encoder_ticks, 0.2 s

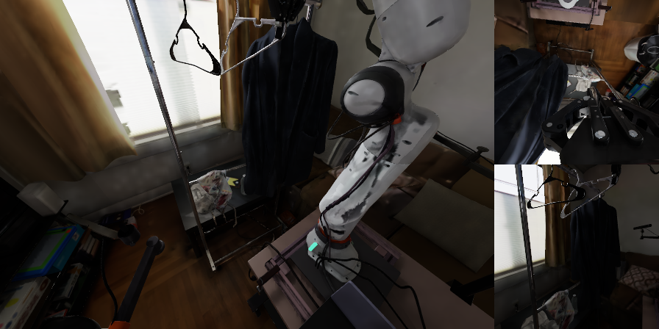R joints 3 -5 4 -42 5 45 6, 341 72 1067, 12 6 -99, -8 100 5, 6. Camera -107 489 1069, 65 -44 -62, -56 -83 0
2087,1993,2093,1565,2101,2562,2122,6

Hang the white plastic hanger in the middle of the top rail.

2088,1993,2097,1560,2096,2564,2129,0
